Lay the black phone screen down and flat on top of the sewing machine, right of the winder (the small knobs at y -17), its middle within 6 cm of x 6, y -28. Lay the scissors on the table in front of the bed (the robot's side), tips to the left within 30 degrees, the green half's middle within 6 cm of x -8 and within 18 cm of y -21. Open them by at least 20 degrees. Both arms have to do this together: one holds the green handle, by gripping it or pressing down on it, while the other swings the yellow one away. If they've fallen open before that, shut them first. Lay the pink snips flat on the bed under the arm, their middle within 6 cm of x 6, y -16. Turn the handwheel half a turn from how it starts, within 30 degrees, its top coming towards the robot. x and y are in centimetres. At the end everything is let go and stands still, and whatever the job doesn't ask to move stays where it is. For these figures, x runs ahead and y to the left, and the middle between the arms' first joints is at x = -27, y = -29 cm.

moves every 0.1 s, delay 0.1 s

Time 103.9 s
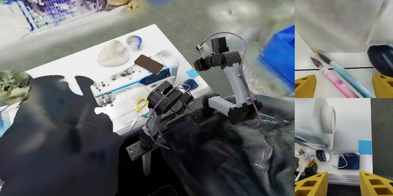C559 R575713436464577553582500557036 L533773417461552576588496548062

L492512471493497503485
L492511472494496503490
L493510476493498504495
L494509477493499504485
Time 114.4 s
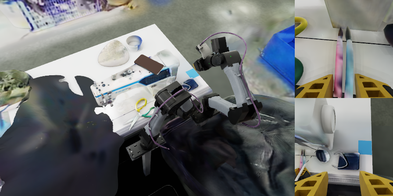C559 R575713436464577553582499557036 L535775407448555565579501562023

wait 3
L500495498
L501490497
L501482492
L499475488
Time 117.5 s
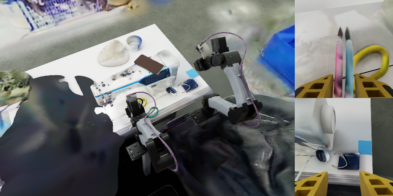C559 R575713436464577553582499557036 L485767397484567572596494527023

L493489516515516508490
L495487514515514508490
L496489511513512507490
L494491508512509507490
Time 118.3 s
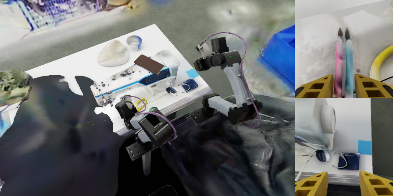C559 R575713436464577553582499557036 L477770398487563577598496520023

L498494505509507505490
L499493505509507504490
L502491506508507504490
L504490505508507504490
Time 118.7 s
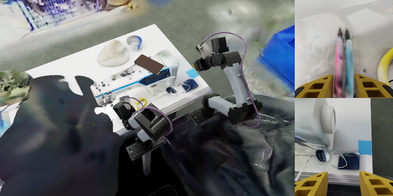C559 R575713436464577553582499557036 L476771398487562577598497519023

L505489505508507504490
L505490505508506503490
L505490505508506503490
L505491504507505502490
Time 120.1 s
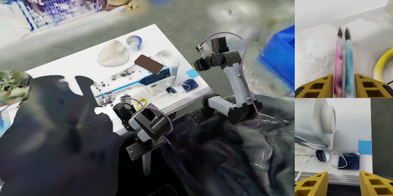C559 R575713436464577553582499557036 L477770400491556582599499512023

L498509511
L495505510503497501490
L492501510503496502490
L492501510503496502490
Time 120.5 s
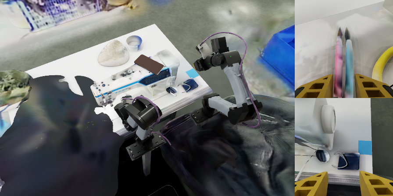C559 R575713436464577553582499557036 L478773402492555583599498511023

L493503509502497502490
L493504508501497502490
L493504508501496502490
L494502507501496502514
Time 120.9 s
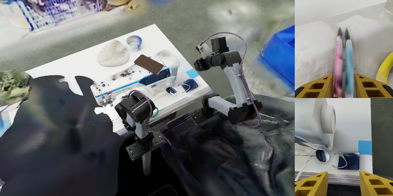C559 R575713436464577553582499557036 L478774404492554584599499511023

L493501505501496501510
L493500503501496501506
L494502501499497500500
L496504500498497499500
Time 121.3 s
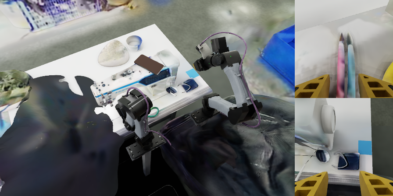C559 R575713436464577553582499557036 L477773406490552585599500511032

L496504500498497499500
L496504500498497499500
L497503500
L498502501
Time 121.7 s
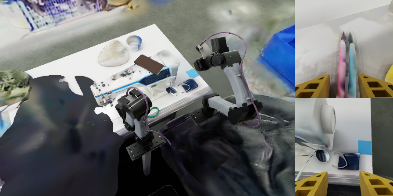C559 R575713436464577553582499557036 L477774405489553584599499514032

L498500502
L499500502
L499499502
L499499502
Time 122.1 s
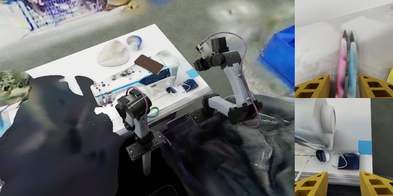C559 R575713436464577553582499557036 L476775405488554584599499514032

hold
hold
hold
hold
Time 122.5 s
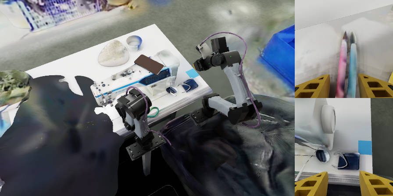C559 R575713436464577553582499557036 L476774406488553584599500514032

hold
L501496497
L502491494
L502484489
L504480484
L520492478494505495500
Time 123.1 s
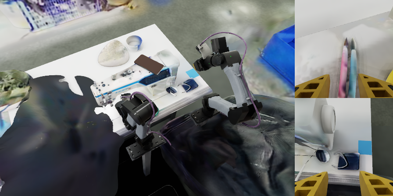C559 R575713436464577553582499557036 L475768405486550585599502515032

L536502477490510492500
L542507478488513491500
L540508478487513491500
L533503478488511493500
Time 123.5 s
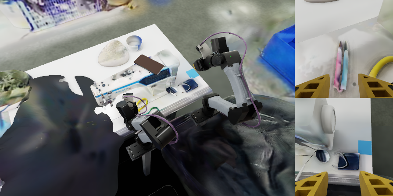C559 R575713436464577553582499557036 L482763400492553584600501509032

L526496480490508495500
L521491481490506496500
L517488481490504496500
L513487481489502496500
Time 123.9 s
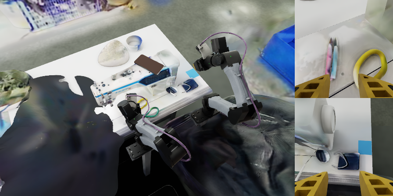C559 R575713436464577553582499557036 L486757397495557582600502505032

L510485481488501497500
L507485479487499497500
L505484479487498498500
L504483478488497498500
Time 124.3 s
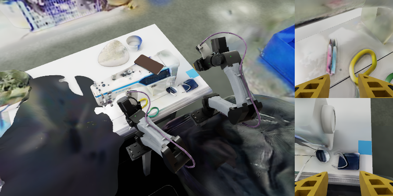C559 R575713436464577553582499557036 L487749394495562578600501505032

L504484478488496498500
L504492481490497498500
L504499485492498499500
L504505488494499499500
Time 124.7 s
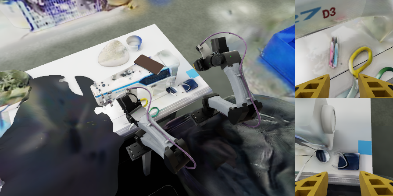C559 R575713436464577553582499557036 L487744391494568573600500508032

L503504491496500500500
L502501493
L502500495
L501499496
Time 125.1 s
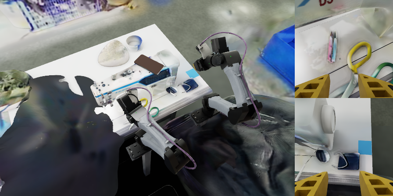C559 R575713436464577553582499557036 L488745389495570571600500508032

L500499498
L499498499
L499498500
hold
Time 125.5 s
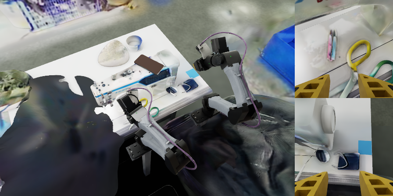C559 R575713436464577553582499557036 L488745388494571571600500508032

hold
hold
hold
hold
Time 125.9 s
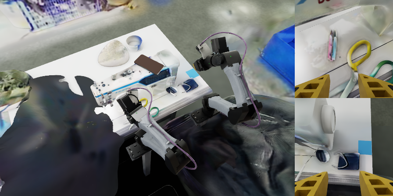C559 R575713436464577553582499557036 L488745388494570571600500508032

hold
hold
hold
hold
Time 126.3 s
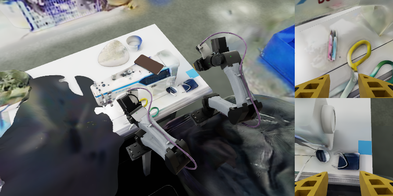C559 R575713436464577553582499557036 L488745388494570571600500508032

hold
hold
hold
hold
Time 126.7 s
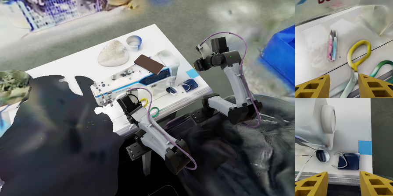C559 R575713436464577553582499557036 L488745388494570571600500508032

done
